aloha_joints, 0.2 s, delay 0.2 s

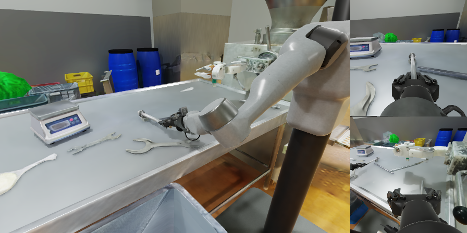R joints 41 -55 -66 124 55 -32 -52, 294 -437 270, 74 34 -58, 41 -91 -1, 89. L joints 42 -31 21 -92 -64 -6 -31, 608 360 47, 94 7 -32, 7 -100 0, 20. Camera -189 867 506, 72 -56 -41, -61 -79 -1
[0.725, -0.543, 0.368, -1.613, -1.119, -0.101, -0.548, 0.23, 0.723, -0.952, -1.151, 2.171, 0.964, -0.556, -0.911, 1.00]

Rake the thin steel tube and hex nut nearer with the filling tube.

[0.729, -0.484, 0.344, -1.703, -1.154, -0.065, -0.583, 0.00, 0.723, -0.952, -1.151, 2.171, 0.964, -0.556, -0.911, 1.00]
